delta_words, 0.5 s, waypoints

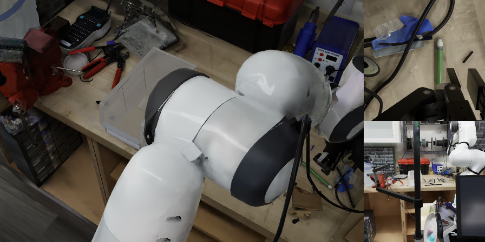R 362 983 628, 1 100 -3, -80 -1 -60, 16. Camera 1072, 0 79 62, 100 0 0

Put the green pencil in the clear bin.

R right 9 down 29 away 8 tipaway 1 ccw 1 tipleft 1 close 1
